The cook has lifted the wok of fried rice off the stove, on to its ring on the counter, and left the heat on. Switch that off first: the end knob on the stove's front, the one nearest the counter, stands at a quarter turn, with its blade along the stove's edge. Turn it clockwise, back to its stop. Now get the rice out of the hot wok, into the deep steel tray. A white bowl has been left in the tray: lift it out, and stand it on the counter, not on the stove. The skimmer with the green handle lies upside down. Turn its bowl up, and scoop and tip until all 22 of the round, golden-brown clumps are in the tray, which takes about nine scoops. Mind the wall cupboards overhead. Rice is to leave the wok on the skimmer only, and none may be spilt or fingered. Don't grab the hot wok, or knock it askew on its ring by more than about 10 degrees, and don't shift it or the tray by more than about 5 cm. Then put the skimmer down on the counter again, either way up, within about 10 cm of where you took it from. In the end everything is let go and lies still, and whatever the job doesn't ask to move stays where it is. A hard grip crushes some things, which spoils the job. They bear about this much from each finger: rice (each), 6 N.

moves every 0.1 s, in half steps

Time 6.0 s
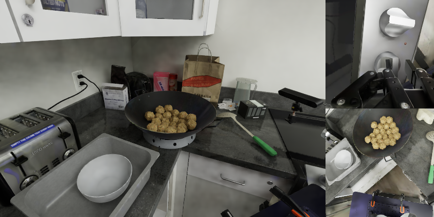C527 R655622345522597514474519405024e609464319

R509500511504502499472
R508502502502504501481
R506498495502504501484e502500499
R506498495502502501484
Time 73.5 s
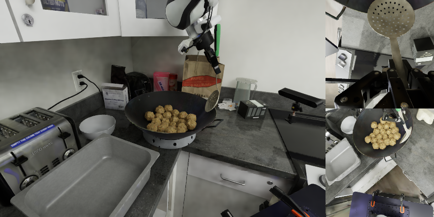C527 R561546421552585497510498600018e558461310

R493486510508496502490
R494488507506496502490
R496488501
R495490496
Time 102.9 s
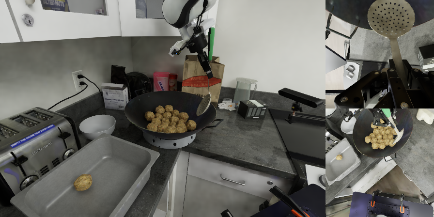C527 R552550415548588498516494599018e566458310

R519540527512486495490
R516534524512488495490
R508528521509488497490
R501524517509490498490
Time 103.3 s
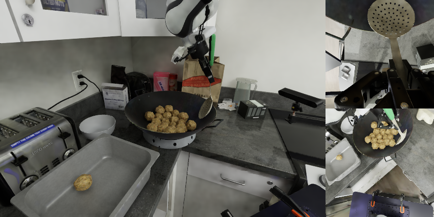C527 R554555416549587500514491599018e565459311

R497522516508490500490
R497522516508490502490
R498522514508490502490
R498522514506490502490
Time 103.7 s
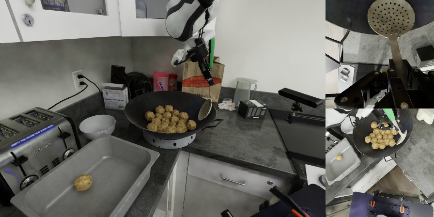C527 R554557417549587501514491599018e565459311

R497516512506490502490
R497510512506490502490
R495506511506490502490
R495504511506490502490
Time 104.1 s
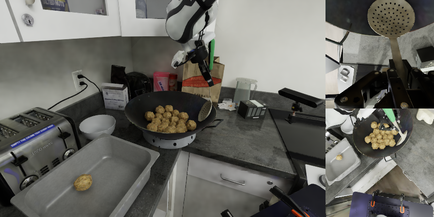C527 R554558417549587501514491599018e565459312

R495504511506490502490
R495504511506490502490
R498502508506490500490
R499500504504492499490
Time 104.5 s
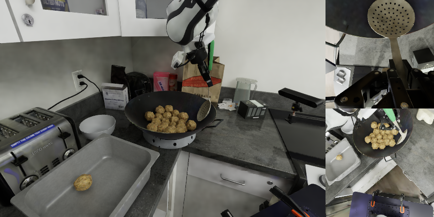C527 R554559419549587504511489599018e565459312

hold
R499494496
R498492493
R497494495
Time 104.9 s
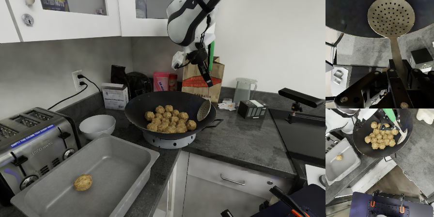C527 R554559419549587506510488599018e565459311

R499496496
hold
hold
hold
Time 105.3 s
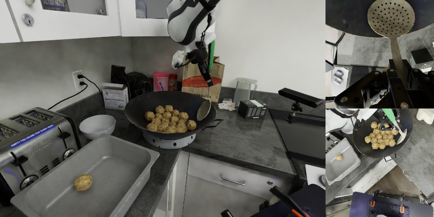C527 R554559418549587506509488599018e566458310

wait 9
R497506503499502502490
R496512505
R493518508
R491522510499502504490
R491524510500502506490
R489524509500502508490
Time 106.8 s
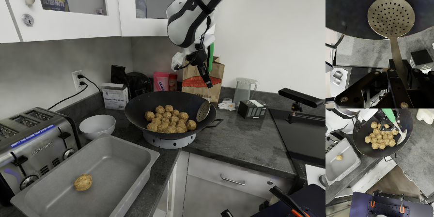C527 R553561419549587507509488599018e565459311

R488524507499502510490
R488526505499502510490
R487528502499502510490
R489524501497502510490
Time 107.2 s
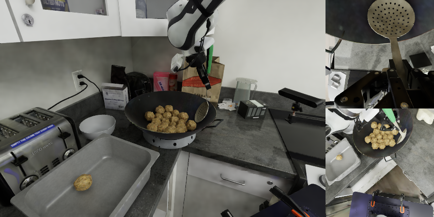C527 R552563420547588508508487599018e564459312

R488524499497504512490
R485524500498504514490
R485524500498502514490
R485526500498500514490
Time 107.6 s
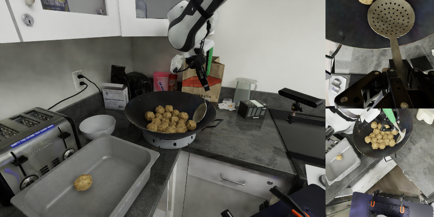C527 R551565420545589508509487599018e564460312

R485528500497500516490
R485526500497500516490
R486526498497500518490
R482530497497500518490
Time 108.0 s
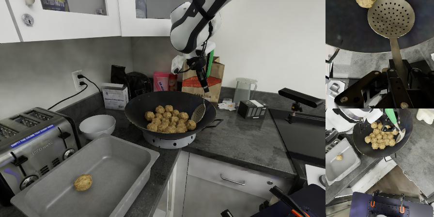C527 R551567421541591509509486599018e565460313

R479532494496500520490
R475534493496500520490
R472536490498502522490
R470538489498502522490
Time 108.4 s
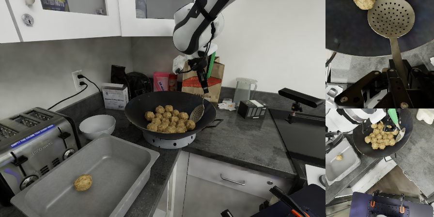C527 R551569423537592510509486599018e565460313

R471534485496502520490
R468536482496502520490
R466540482496502522490
R461544482495502524490
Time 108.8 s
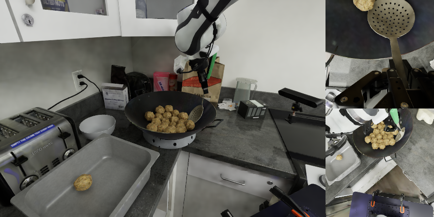C527 R551570424534594510508486599018e566460313

R500500500500500500490
R500500500500500500490
hold
hold
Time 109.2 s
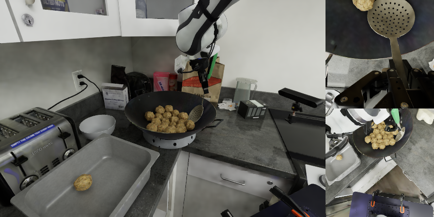C527 R552570424533594511507486599018e566460313

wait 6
R481494492504508495490
R464486489506514487490
R463490485491510489490
R467496484475506495490
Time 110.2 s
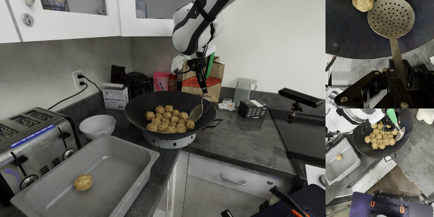C527 R550569423538592510512485598018e565460313

R472502490475502501490
R473508494479500506490
R471510500500498506490
R471508500515496506490
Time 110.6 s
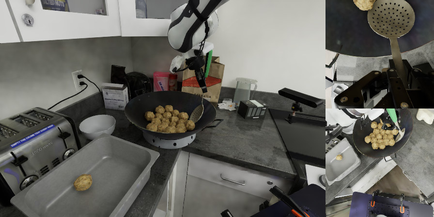C527 R550568423539592505514488598018e563462315

R470504504530496505490
R472502504540496506490
R479500494531496507490
R486498490519496508490
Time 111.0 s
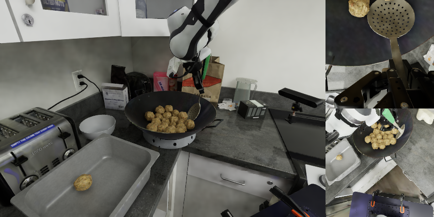C527 R547570425540590519513475596018e563460313

R488498490497496512490
R486500490480496513490
R483504487467496513490
R480508484456496514490
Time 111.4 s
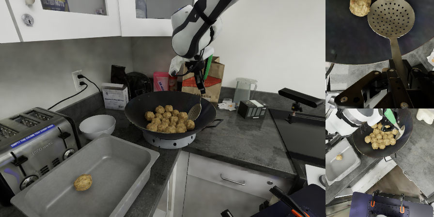C527 R549570424537592513514480597018e564460313

R471512485463494512490
R465518485472494510490
R460518488495494509490
R457516489512494508490
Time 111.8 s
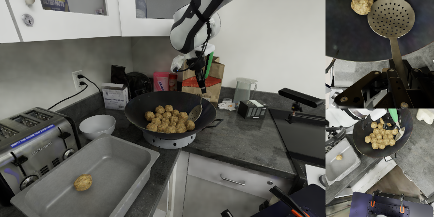C527 R549570425535593507514487598018e563462315

R459512492527494506490
R461508492538494507490
R466508488529496509490
R471506491519496512490
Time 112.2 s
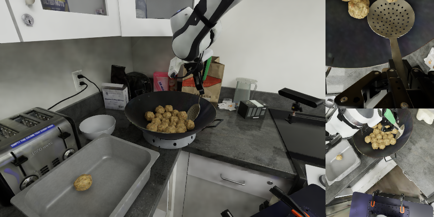C527 R547571425537591519512475596018e564460313

R473508492500496515490
R471512491483496516490
R469512491481496515490
R467510492483494514490
